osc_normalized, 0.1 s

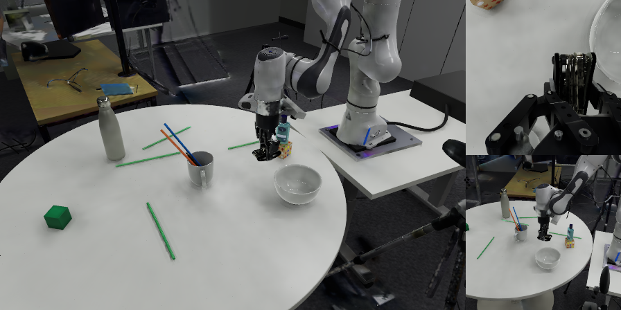R 466 90 124, -3 -2 -100, 4 100 -2, 44. Camera 940 903 772, -33 -75 -57, -92 40 0

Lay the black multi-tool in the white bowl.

[-0.038, 0.069, 0.001, 0.002, -0.002, -0.004, 0.91]
